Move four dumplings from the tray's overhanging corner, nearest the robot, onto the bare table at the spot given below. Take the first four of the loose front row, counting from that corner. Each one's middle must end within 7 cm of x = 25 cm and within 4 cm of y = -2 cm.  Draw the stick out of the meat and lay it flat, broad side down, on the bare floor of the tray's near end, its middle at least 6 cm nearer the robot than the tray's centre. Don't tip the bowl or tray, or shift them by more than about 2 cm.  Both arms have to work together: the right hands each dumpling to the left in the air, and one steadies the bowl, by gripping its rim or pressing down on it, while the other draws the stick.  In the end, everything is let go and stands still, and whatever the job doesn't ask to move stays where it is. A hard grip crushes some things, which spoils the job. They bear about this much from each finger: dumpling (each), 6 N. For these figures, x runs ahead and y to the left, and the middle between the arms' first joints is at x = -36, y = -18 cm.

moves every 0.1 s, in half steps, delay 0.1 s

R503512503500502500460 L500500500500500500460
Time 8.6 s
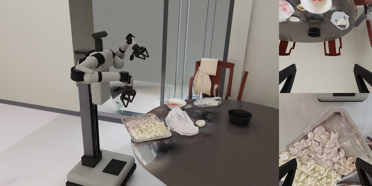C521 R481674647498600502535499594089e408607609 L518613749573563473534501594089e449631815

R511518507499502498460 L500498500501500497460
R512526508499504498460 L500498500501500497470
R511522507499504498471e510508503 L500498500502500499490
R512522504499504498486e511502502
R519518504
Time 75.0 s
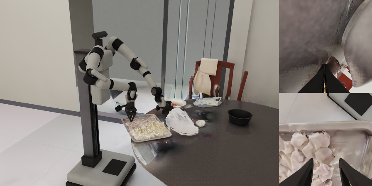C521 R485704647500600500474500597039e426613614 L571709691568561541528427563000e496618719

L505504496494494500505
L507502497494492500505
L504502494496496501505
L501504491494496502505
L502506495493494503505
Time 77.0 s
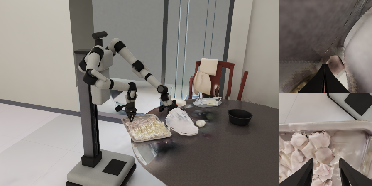C521 R485704647500600500474500597039e426613614 L577709692557569545512439578000e499624721

L500502500500500500505
L501498497499500498505
L502500499500500500505
L502498499500500500505
L500498500500500500505
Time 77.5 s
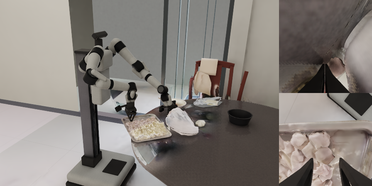C521 R485704647500600500474500597039e426613614 L578710693557568546511438578000e499624722

L499500496500500500505
L499500498498500501505
L502498499499500498505
L500500500500500500505
L500500500500500500505
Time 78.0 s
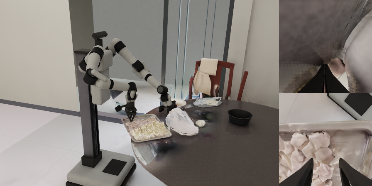C521 R485704647500600500474500597039e426613614 L577710692557569545512439578000e499624722

L500500500500500500505
L500500500500500500505
L500500500500500500505
L490496495500500500505
L479492489499502498505
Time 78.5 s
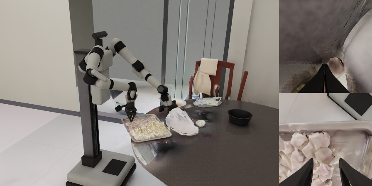C521 R485704647500600500474500597039e426613614 L576710692557568546512438578000e499623722

L469480486497502497505
L473470485497500497505
L490474495500498496505
L484462491499500492505
L458458480498504494505
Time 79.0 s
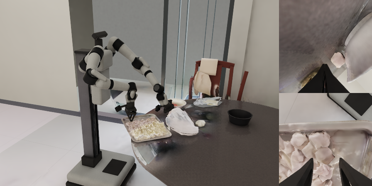C521 R485704647500600500474500597039e426613614 L568705688559568544512439578000e500617725

L471470485497504499505
L501484502499500498505
L511494513501496497505
L505498509501496497505
L503498501500498500505
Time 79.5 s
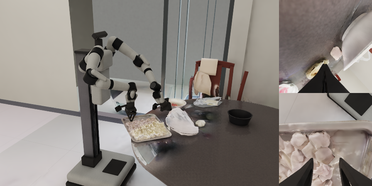C521 R485704647500600500474500597039e426613614 L564702686561567542513439578000e502615730

L500500500500500500505
L500500500500500500505
L499500498500500500505
L499500498500500500505
R501502502500500500493 L499500498500500500505
R501506502500498500493 L500500500500500500505
R499510503 L500500500500500500505
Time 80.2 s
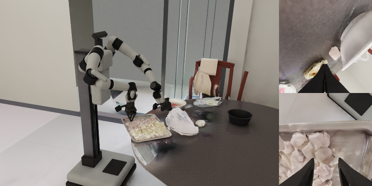C521 R485704647500600499474501597032e426613614 L564702686561567542513439578000e502615730

R500510504500496500500 L500500500500500500505
R498510505 L500500500500500500505
R500508504 L500500500500500500505
R499510503 L500500500500500500505
R499510503 L500500500500500500505
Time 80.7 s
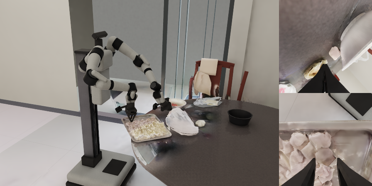C521 R485706647501600499472501596032e427614614 L564702686561567542513439578000e502615730

R499512503 L500500500500500500505
R499512503 L500500500500500500505
R499512503 L500500500500500500505
R501510502 L500500500500500500505
R501506502 L500500500500500500505
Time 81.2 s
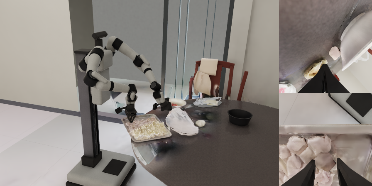C521 R485708647500600499472501596032e427616614 L564702686561567542513439578000e502615730

R501504504 L500500500500500500505
L500500500500500500505
L500500500500500500505
R501502502500498500490 L500500500500500500505
R501500502500498500490 L500500500500500500505
R501500502501500502495 L500500500500500500505
L500500500500500500505
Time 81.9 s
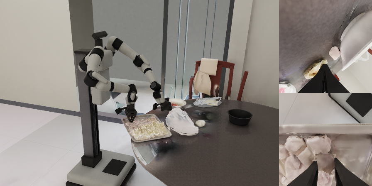C521 R485708647500600499472501596024e427616614 L564702686561567542513439578000e502615730

L500500500500500500505
L500500500500500500505
L500500500500500500505
L500500500500500500505
L500500500500500500505
L500500500500500500505
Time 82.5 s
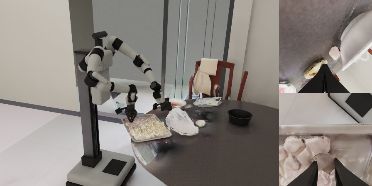C521 R485708648499600499472501596024e428616615 L564702686561567542513439578000e502614731

L500500500500500500505
R498494501 L490492497495496504538
R497488499 L481484496492492507538
R499486498 L481480496492492507524
R503478497 L487480501485484512505
R504470499 L485484501479478519500
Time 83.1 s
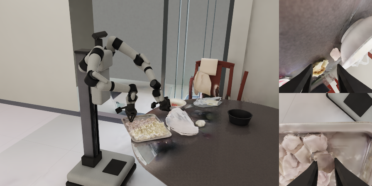C521 R485706649499600501472499596024e428615614 L559699684552575541512446583037e503612733

R506466498 L491484504479478519500
R506468498 L491486505483480517500e505478513
R506472500 L491490504486484514500e503478507
R509474501504502499500 L493486498485484512500
R512476504506508500500 L490488502484482515500
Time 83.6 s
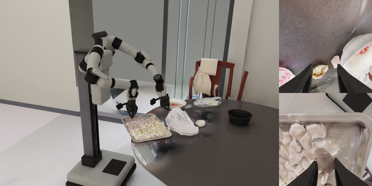C521 R487700649499600501472499596024e428611614 L556696684533587536504461592037e505609737

R512478504506508500500 L491490504484482515500
R523478500507510497500 L489490500484484515500
R527480498507512497500 L489488500482482515500
R523484504508512499500e510484503 L489490500484484515500
R526484505508512499500e512484504 L490492502484484515500e501488515
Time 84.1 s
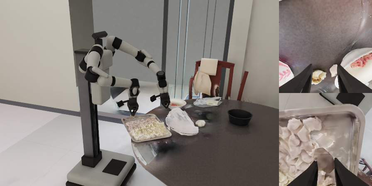C521 R490695650499600508481491598024e429609614 L553693684516595527494474596037e506607742

R527482509508510499500 L487490499483482517500e501488515
R523484510508510499500 L495484498485484512500
R527484509510510498500 L495490504485482512500
R528484506510512498500 L489488500482482515500
R526484507507510497500 L490490497484484515500
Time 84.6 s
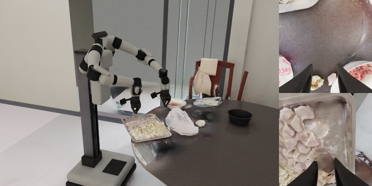C521 R494691652498599517489483598024e432607615 L550690682500599514483487598037e506606747

R529482508507510497500 L491492499484484515500
R531480508509512496500 L484494497483482517500
R529482504507512497500 L487492499485484516500
R527484505508512499500 L491492499485482516500
R531482508508512499500 L489490498483482517500
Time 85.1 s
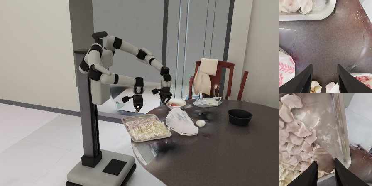C521 R499688655499597525498475597024e434606616 L547687681485599499470496595037e507606752

R530482506507510497500 L489492500484484515500
R529482504507510497500 L489492500484484515500
R530482506507512497500 L489490498483480517500
R528482506507512497500 L491492499484482515500
R528482506507512497500 L492492501484484515500
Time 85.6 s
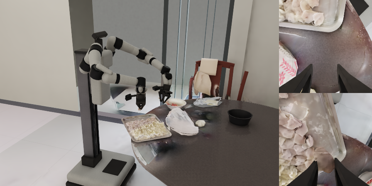C521 R504684658502594533506467594024e436606616 L544683680473595482456505590037e507607758

R529482504508512499500 L489490498483482517500
R529484502506512498500 L489492498485482516500
R529482504506510498500 L489492500485482516500
R528482506508512499500 L490490497483482517500
R527484503507512497500 L494492500486484514500
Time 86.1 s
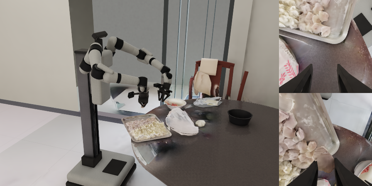C521 R510680660504591540515460590024e438605617 L541680679464586464443510581037e506609765

R532480505507512497500 L489490500483480517500
R535476508511514500500 L485484495478476521500
R540474508513516499500 L489484498477474524500
R540474508512516498500 L489486500477474524500
R537478507510518498500 L489484500477476524500
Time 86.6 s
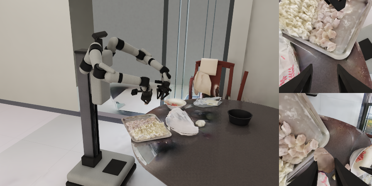C521 R517675663509587549525450583024e441605618 L538675677459570441426512566037e504611772

R537476507511516500500 L487484501477476524500
R535476508511516500500 L489484498479474523500
R536476510510516498500 L489486498479474523500
R536476510510516498500 L489484498477476524500
R535478508511516500500 L489484500477476524500
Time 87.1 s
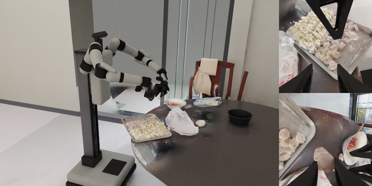C521 R525669666515581557536442573024e442605619 L535669675461547420412507547037e501614779

R527484503508512499500 L492490501485482516500
R516490498504506499500 L494494500493490509500
R512494498502506499500 L496492500494494507500
R513494499 L494494500494494507500
R511494500502504499500 L494498500496494506500
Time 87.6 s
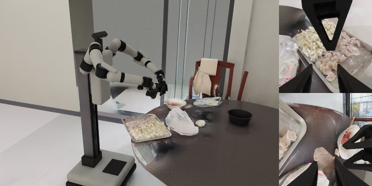C521 R528667667518578560540438568024e444605620 L534667675466536413407502537037e499616783

R512494498502504499500 L494494500495494504500
R511494496502506499500 L493492498493494505500
R512494498 L496494500494494507500
R508496499 L496500501498496505500
R507498497
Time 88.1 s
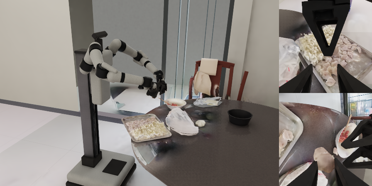C521 R529666668519577561541437566024e444605620 L534664674469531410406500533037e499616785

R507498495
R505498496
R505498496
R507498495
R503498497
R503498497
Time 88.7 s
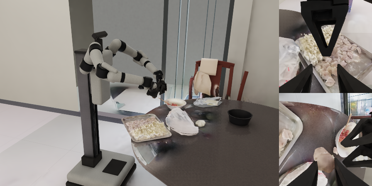C521 R530666667520577561541437566024e444605620 L534665674469531410406500533037e498616785

hold
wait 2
L498502494
L495504491
L492506490
L491508488
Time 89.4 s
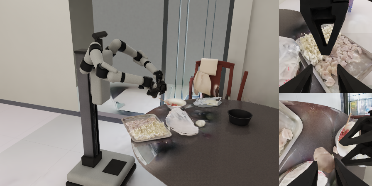C521 R530666667520577561541437566024e444605620 L534665674470531410405500532037e498617785

L491506486
L491504488
L493506488
L492506486499502498500
L492506484
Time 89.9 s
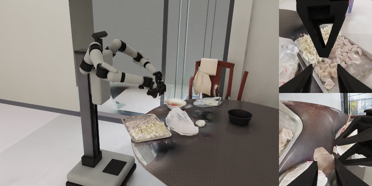C521 R530666667520577561541437566024e444605620 L532666672469530410405500532037e499618784

L492508486
L494506485
L495506487
L496506489
L496508489
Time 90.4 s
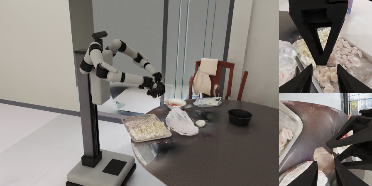C521 R530666667520577561541437566024e444605620 L530666669469529410405500532037e499619783

L497510486
L497510486
L497510486
L498508490
L500506494
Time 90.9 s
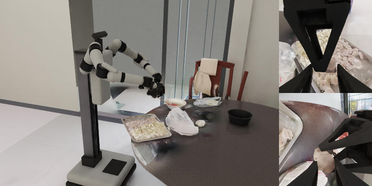C521 R530666667520577561541437566024e444605620 L529667666469529410405500533037e500620781

L502506499
L502506499
L502506499
L502504499
hold
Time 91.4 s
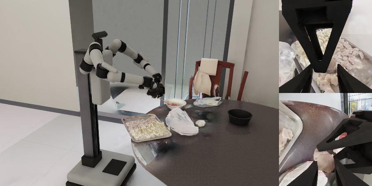C521 R530666667520577561541437566024e444605620 L530668666469530410405500533037e500620781

hold
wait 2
L500500500498500501489
L500500500498500501489
L500498500500500500495
hold
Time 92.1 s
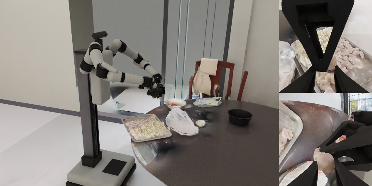C521 R530666667520577561541437566024e444605620 L530669666469530410405500532027e500621781

hold
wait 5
R500500500500500500516
R500500500500500500516
R500500500500500500509
hold
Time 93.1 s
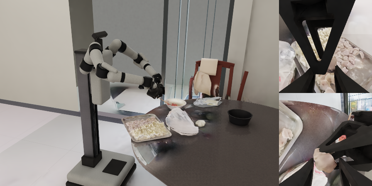C521 R530666667520577561541437566038e444605620 L530669666469530410405500532027e500621781

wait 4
R495492493
R492484484
R491482486
R485488482 L503502501
R478490483 L508504505501502497500
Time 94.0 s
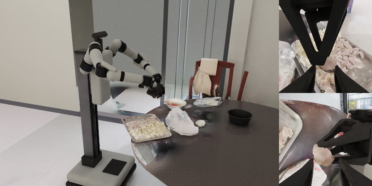C521 R530663665521577561541437566038e443603619 L530669666469530410405500532027e500621781

R476488481 L509504507
R475488484 L512508508503502497500
R476488488 L508504505502504495500
R474494488498496501500 L510502503504506494500
R472500489496492500500 L509498501505508492500
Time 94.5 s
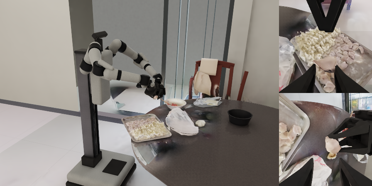C521 R525661659521578559542438566038e439600618 L531672669467534412406500535027e500620780

R469504491494490500500 L509496501507508491500
R468506489492490501500 L509498501507508491500
R468504489492490501500 L510500503507508491500
R468506489492490501500 L508502503507508491500
R474506495496492501500 L507500502506506493500
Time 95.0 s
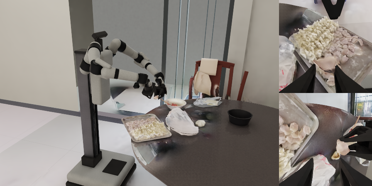C521 R520661655518582554538443573038e435598617 L532672669464541416409505542027e501619778

R473508495496492501500 L507500502506506493500
R470510494493490503500 L507500502506506493500
R467512491491488504500 L510500503508508493500
R466512489490488502500 L510500503508508493500
R466510489492490501500 L510500503507508491500
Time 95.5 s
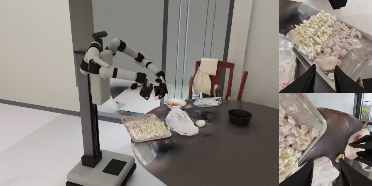C521 R514663651514586550533449579038e433597616 L534673670461548421412507547027e502617777

R466510489492490501500 L510500503507508491500
R476508494494492502500 L506500500506504493500
R475508497494492502500 L506498500506506493500
R472510494492490501500 L507500502508508493500
R466512489492490501500 L507502502508508493500
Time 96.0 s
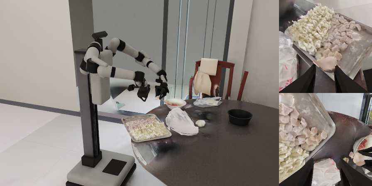C521 R509664648512589544528455585038e430595615 L535673671460555427416509553027e503615775

R466510489493490503500 L508500503507508491500
R466512489493490503500 L508502503507508491500
R469510491492490501500 L508502503508508493500
R473510497496492501500 L504500500505506496500
R475512497494492502500 L504498500504506494500
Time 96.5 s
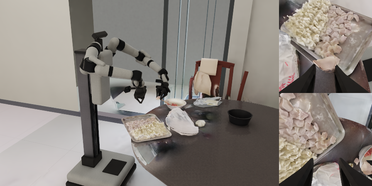C521 R503667645509592538523461589038e426594614 L537674672459561432419510558027e504614773

R473514495493490503500 L507502502507508491500
R470514494493488503500 L508502503507508491500
R467516493493490503500 L507500502507508491500
R469516492492490501500 L508500503507510491500
R469516492492490501500 L508500503508510493500
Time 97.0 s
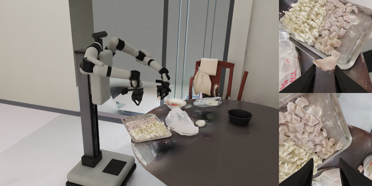C521 R498670642506595530517469594038e424594614 L539675674460568439424512563027e505612771

R480510497496494501500 L502500499505506496500
R483514500496492501500 L504498499504506494500
R481520501492490501500 L507500502505508492500
R475526503493490503500 L508500503507510491500
R477528500493490503500 L505502502507510491500
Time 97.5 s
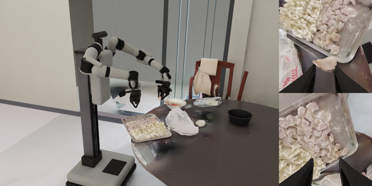C521 R494674640505597524511475596038e422595613 L540676675460573445428512568027e505611769

R478530498491490504500 L507500502507508491500
R477528502493490503500 L505500502508508493500
R482518505496494501500 L504498500504506494500
R483524506494494502500 L504502500504508494500
R487528505492492501500 L505504502508508493500
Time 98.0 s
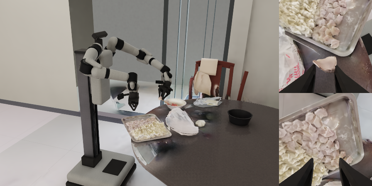C521 R491679639503598518506482598038e421597613 L542676675462578451433513573027e506610767

R485534510493490503500 L505502502508508493500
R486534509491490504500 L504500500507510491500
R486534509490490502500 L506504504508510493500
R490534514492490501500 L506504504508510493500
R489524511496492501500 L504502500506506493500
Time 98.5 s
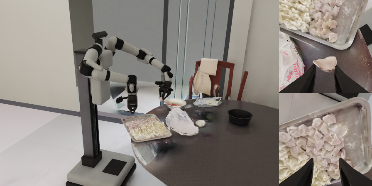C521 R489686638501600509500491600038e422599613 L543677677464584459439512578027e506609764

R491524510496492501500 L504500500506506493500
R491526510494492500500 L503502503508508493500
R489532515494492500500 L506504504508510493500
R487534516494490502500 L505504502508510493500
R490534512494490502500 L505504502508508493500
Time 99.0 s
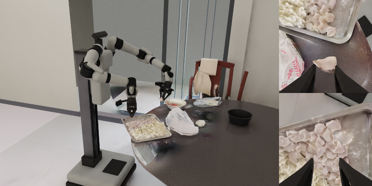C521 R487692638501600503495497600038e422603613 L545678677466588466444510582027e507608762

R490532512492492501500 L504502500507510491500
R489524511494494502500 L503500501506508493500
R490524514e499524498 L503502503506508493500
R491528510e497528499 L508506505510510492500
R487534511 L508506505511512489500
